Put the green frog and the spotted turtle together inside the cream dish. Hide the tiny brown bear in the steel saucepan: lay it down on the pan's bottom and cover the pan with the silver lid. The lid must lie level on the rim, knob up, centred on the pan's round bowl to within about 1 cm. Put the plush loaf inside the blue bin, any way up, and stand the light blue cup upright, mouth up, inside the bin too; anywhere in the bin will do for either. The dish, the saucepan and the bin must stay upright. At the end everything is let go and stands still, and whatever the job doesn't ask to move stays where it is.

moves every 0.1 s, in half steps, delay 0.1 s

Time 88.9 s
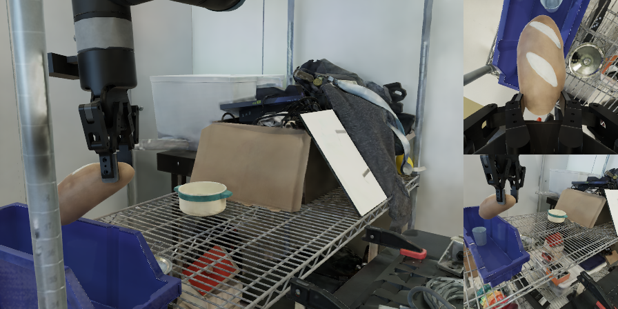C512 R457538390508599489522509597043

R522502427514544496490
R522502436513540498490
R521502444511534497490
R519502453509530499490
R516500463508524500490
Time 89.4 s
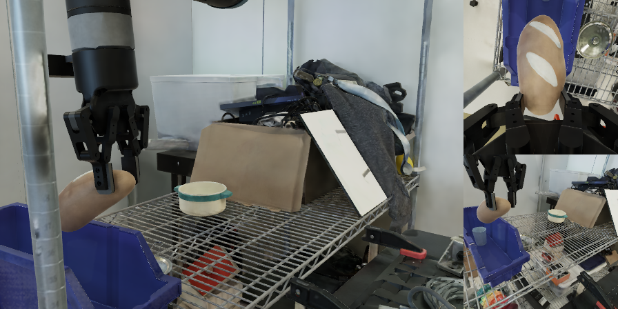C512 R460538381508599494540503591043

R510500474506516500490
R507500483504510499490
R505500491502506501490
R504502495
hold
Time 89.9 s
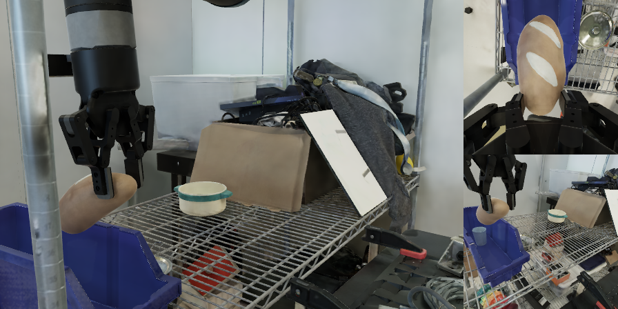C512 R461538377508600496548500588043

hold
hold
hold
hold
hold
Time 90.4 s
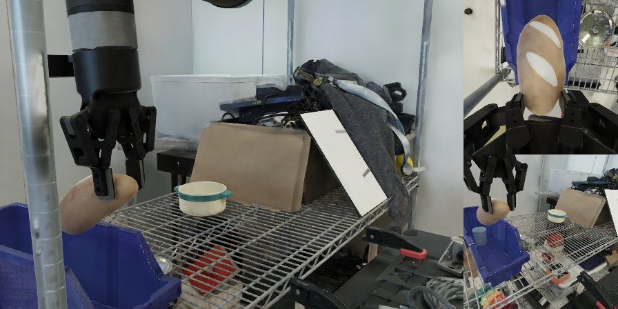C512 R462538377507600496548500587043

hold
R498520501
R491570503
R488634505
R491692503
R498716499
R503692497
R506640495
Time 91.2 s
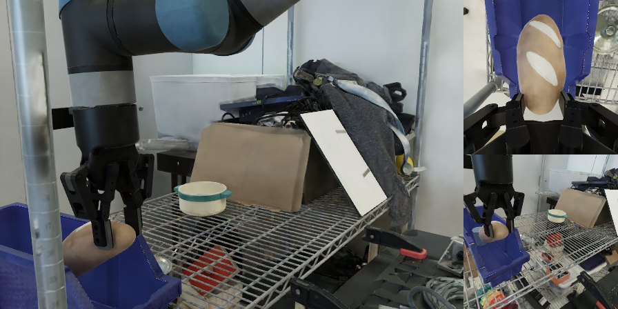C512 R460557377507600496548500587042

R506588495
R505550497
R504528499
R502514499
R502504501
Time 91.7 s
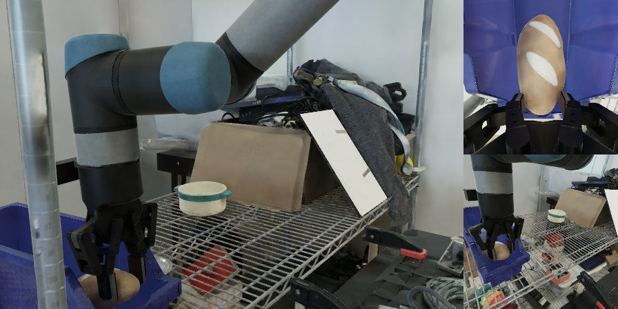C512 R461572377507600496548500588042

hold
R499494502
R499492502
R499492502
R498492501
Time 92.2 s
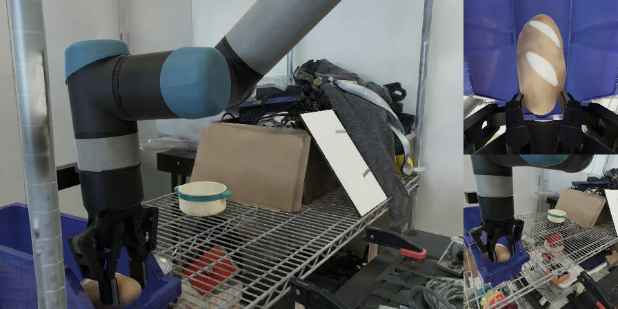C512 R461573376508600496548500588042

R498492501
R498494501
R498496501
hold
hold
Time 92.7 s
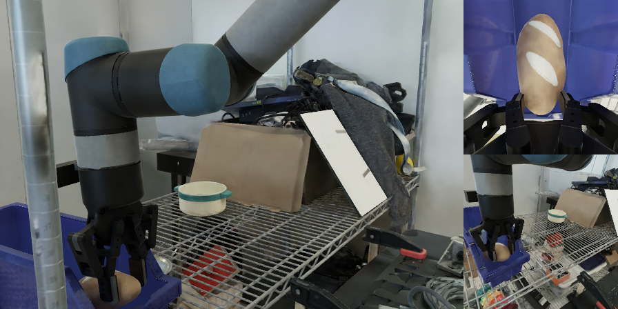C512 R461572376508600496548500588042

hold
R499500502500500500516
R500500500500500500516
R500500500500500500516
R500500500500500500516
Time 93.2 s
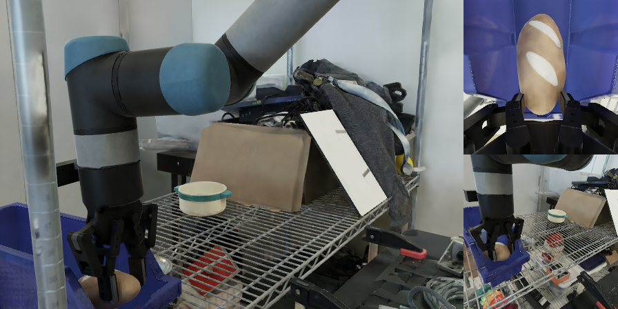C512 R461572377507600496548500588043

R500500500500500500515
hold
R500476500
R500452500
R500408500
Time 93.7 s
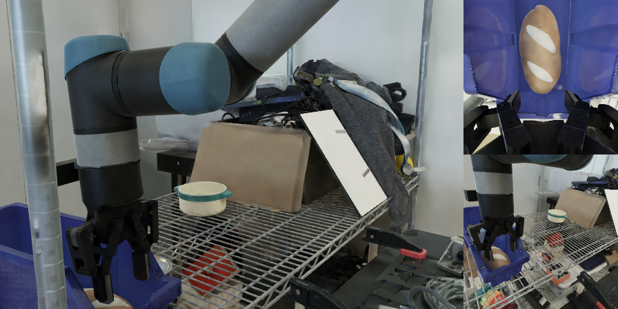C512 R461571377507600496548500588058

R502372501
R518348497501500498527
R533334494501500498527
R547350491501500498527
R553370491500500500527
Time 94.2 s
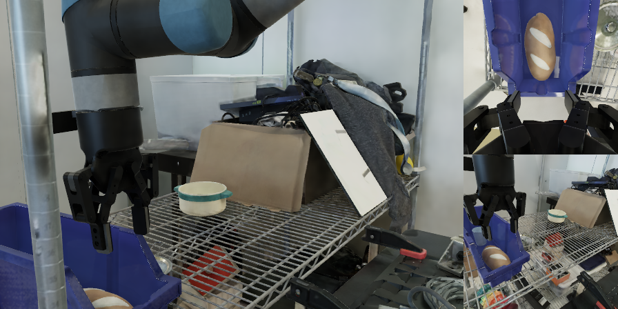C512 R462553376508600496548500588063

R544410493500500500517
R531444495
R520472496
R511488497
R507496498
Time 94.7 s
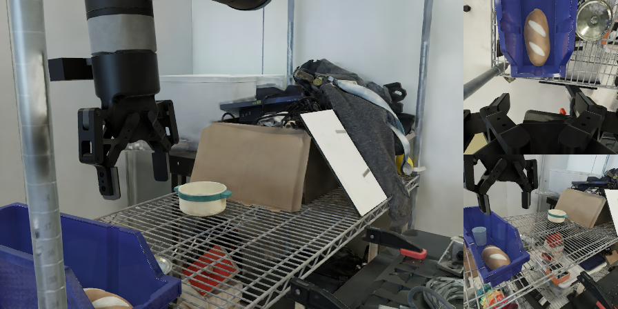C512 R468539376507600496548500588085

R504500499
R502504499
R500504500
hold
hold
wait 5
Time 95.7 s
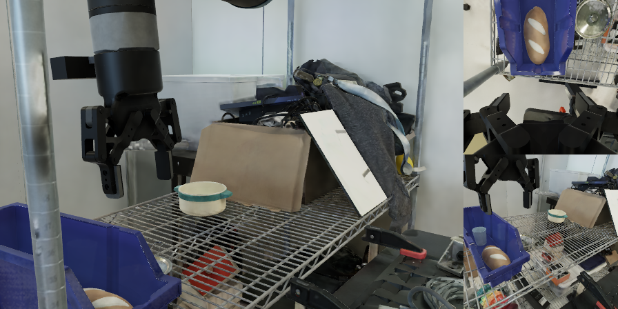C512 R468539375508600496548500588085

hold
hold
hold
hold
hold
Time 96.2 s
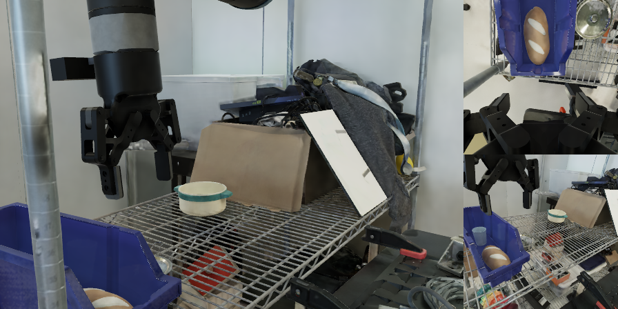C512 R468539376508600496548500588085

hold
hold
hold
hold
hold
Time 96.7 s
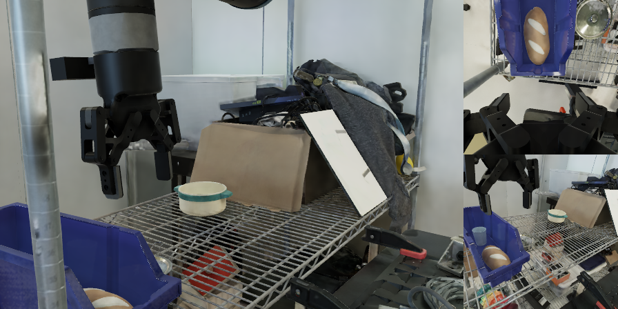C512 R468539376508600496548500588085

done
